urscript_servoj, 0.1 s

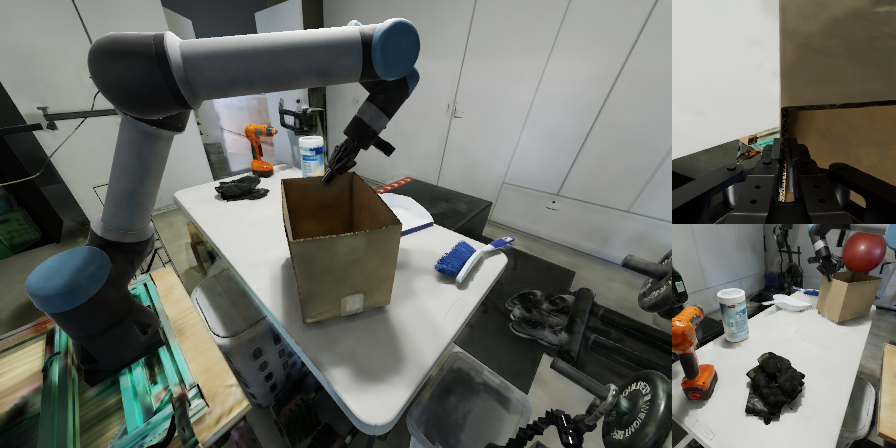R joints -210 -58 54 -46 -90 0, 530 -157 224, -55 32 -77, -50 -86 0, 4. Camera 138 -602 447, 58 62 -53, 72 -69 -2
servoj([-3.6716, -1.0165, 0.9369, -0.8068, -1.5752, -0.0002])
rq_move(242)

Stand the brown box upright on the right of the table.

servoj([-3.6861, -1.0067, 0.9279, -0.7897, -1.6039, -0.0437])
rq_move(254)
